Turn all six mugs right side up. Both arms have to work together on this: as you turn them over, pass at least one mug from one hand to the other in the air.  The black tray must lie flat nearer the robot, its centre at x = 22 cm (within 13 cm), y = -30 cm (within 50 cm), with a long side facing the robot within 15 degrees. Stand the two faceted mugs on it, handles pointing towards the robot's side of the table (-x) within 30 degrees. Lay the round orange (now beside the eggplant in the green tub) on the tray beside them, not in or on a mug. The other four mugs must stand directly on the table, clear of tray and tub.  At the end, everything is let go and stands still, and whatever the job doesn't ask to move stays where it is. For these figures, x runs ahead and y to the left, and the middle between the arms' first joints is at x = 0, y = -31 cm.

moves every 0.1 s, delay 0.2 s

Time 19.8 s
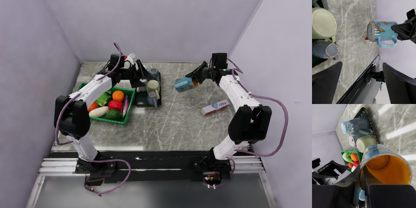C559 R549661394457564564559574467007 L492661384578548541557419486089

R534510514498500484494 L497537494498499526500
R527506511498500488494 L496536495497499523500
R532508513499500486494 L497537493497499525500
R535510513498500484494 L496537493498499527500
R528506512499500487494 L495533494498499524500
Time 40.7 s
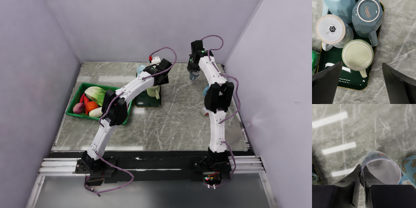C559 R562686428510581559597505477008 L501685403488571570598497521087

R509509498498501497493 L495500497499498504500
R507502501 L496501498
R504500500 L498502499
hold
hold
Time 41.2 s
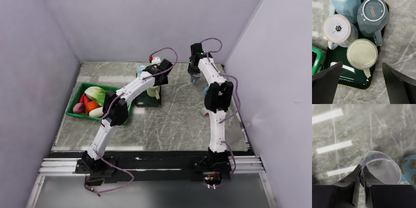C559 R565690427513582556597500477008 L499684402482570569597502522087

R498499499
R498498500
R498498500
R498498500
R498498500
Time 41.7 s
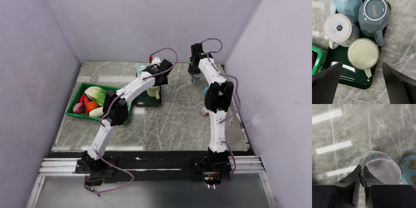C559 R565691427513582555597500477008 L499685402482570569597503523087

R498498500
R498498500
R498498500
R498498500
R498498500
R498498500
R498498500
R498498500
R498501500 L501504501
R498503500 L501507502
R498511500 L500517505
R498517500 L499528507
R498522500 L497538509
R499522499 L495542512
R498517501 L495538513
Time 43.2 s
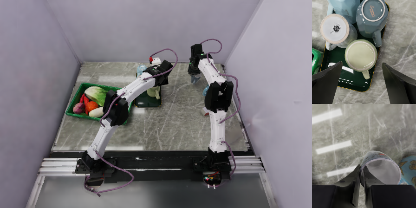C559 R565695426513583554597499477008 L500690403483570569597501523087

R498513503 L494532513
R498508503 L494526512
R498505503 L495522510
R498504502 L496515506
R498504500 L496509504
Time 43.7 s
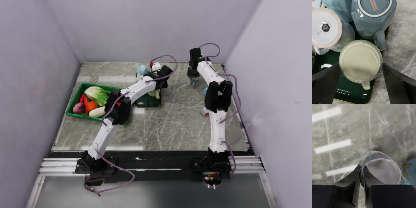C559 R565699427513583555597500477008 L500699406482570569597502523088

R499504500 L496507503
R499503499 L496507503
L496507503
R499495502 L496507503
R499495501 L496506502
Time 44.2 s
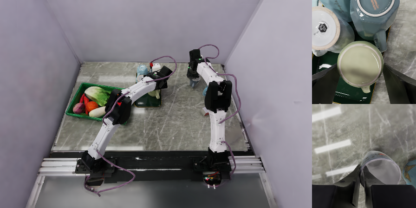C559 R565701427513583555597500477008 L500700406482570570597502523088

R500495500 L496504501
R500495500 L497502500
R500496500 L498500499
R499496500500500500535 L498499499500500500460
R499496500500500500535 L498499499500500500460
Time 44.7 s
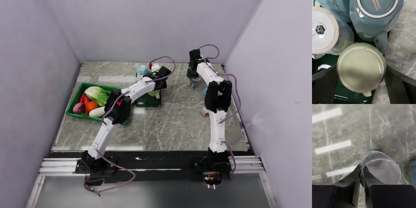C559 R565701427513582555597500477008 L499701407484570569598501522088

R500496499500500500530 L498499499500500501460
R500496500 L498499499500500501460
R500496499 L498499499500500500460
R500497499 L498499498
L498500498
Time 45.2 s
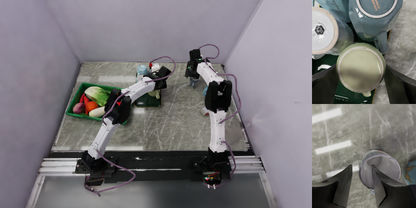C559 R565700427513582555597500477042 L500701407484570569598501522086

R500493499 L498496498
R500488499 L498493498
R500474499 L498481498
R500465498 L498468498
R497462493499499503500 L498459496500500495490
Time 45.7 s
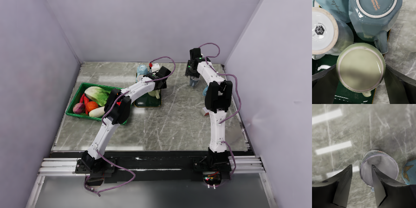C559 R565696428513581557597500477042 L500701407484570570598501521086

R495468487498498507500 L499450497502500491490
R489485477496495513508 L500449498506500483490
R483491473496493519508 L501444497509500477490
R480494472498492523506 L502441495511500472490
R481494477501492526500 L509436501514499468490
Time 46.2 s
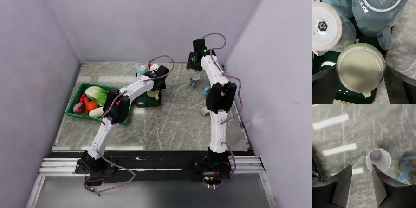C559 R562680425504580560598510480050 L497701402488576564598499520086

R480493482504492527500 L515433507517499465490
R477493485505491528500 L519431510518499463490
R475492486505490528500 L519430510518499463490
R473490486506490529500 L520429510518499462490
R480495492504492522500 L520432514517499469490
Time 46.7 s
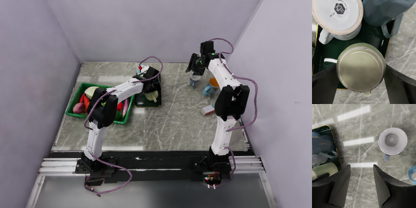C559 R555674415477576561592538488050 L494697396506577564594475521086

R481494491504492522500 L520431513518500469490
R480492490505492523500 L520430512518500468490
R478494483504491526500 L517430508518500465490
R478490481504490528500 L515426507518500464490
R483490489505492521500 L517426513518500469490
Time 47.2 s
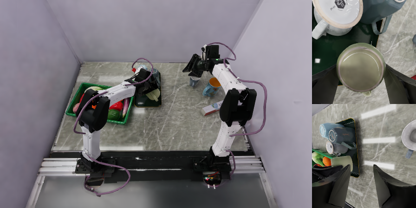C559 R548670409454564562579561497050 L494694393523572566585453522086

R489494496504494514500 L519428516518500475490
R494500501502496508500 L520431518517500481490
R491501494502495513500 L518432512517501477490
R487499486502493518500 L515431507517501472490
R482495480503491524500 L513427504518501467490
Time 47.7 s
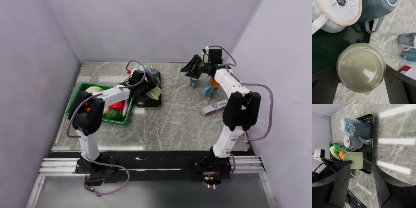C559 R544665406441551562568573504050 L494690394532565569576439522086

R487493486503492519500 L513427508518500471490
R492494494504494513500 L516425514518500476490
R497498499503496508500 L518427516518501480490
R500504499501497505500 L517430514518502483490
R495504491501495511500 L514429510518502478490
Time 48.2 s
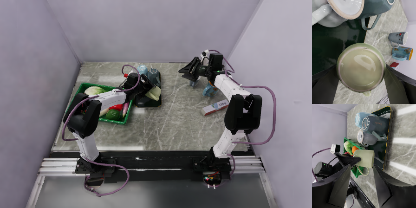C559 R539661402430537560553584510050 L494689391541558570565428522086

R490500484502493517500 L513426506518501472490
R484494478503491522500 L510427503518501468490
R481484478506490525500 L508432501517501467490
R479475479508490526500 L509435500517502466490
R478472478509490527500 L509435499517502466490
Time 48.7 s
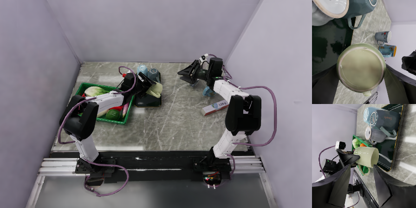C559 R535662397421524557537592511050 L495681391550545574550415518086

R477473478509490526500 L509432499518503466490
R483479483508492520500 L509432501518503471490
R481488486506493515500 L508432501518503474490
R482499491502495511500 L507436501517502477490
R482509494499496508500 L505442500516502479490
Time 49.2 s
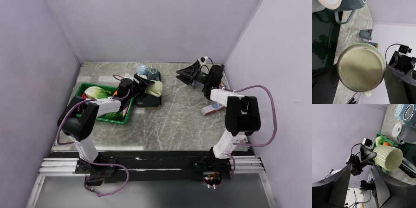C559 R529649390414493551507596526050 L496676389559527576525404515086

R483515496497497507500 L504447499515502481490
R487517499496498505500 L503449500514502483490
R489519501496500503500 L503453500513502485490
R490520504495501502500 L503455500513502486490
R489521505495502501500 L503459500512502487490
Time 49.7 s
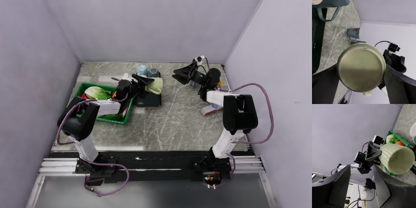C559 R524646387412485545499596529050 L496671388562517577513401512086

R489522506494502501500 L502461499512501488490
R492523508494503501500 L502463500511501489490
R495523509494503500500 L502466500511501491490
R497523509494504500500 L502466501511501492490
R498524510494504500500 L502467501511501492490
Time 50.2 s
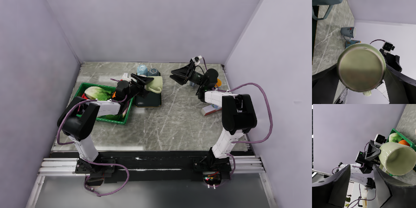C559 R521645386411485544498596529050 L496669388563513577508401510086

R498524509494504500500 L502468501510501493490
R498524509494503500500 L502470501509501493490
R498522508495503500500 L502474501508501495490
R499514505497502500500 L501478501507501496490
R500505502 L501482501506500497490
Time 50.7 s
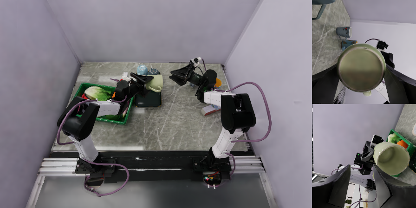C559 R521651388413487547498597523050 L496664388564507577503400506086

R500498500 L500486502504500498490
R500496499 L500490502503500499490
R500497499 L500493502
R500498499 L500494502
R500498499 L500494502
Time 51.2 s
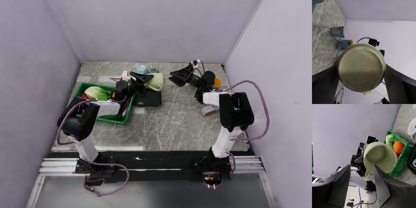C559 R521652388413487548498597523050 L496662388564503577501400503086

L500495501
L500497501
hold
hold
hold
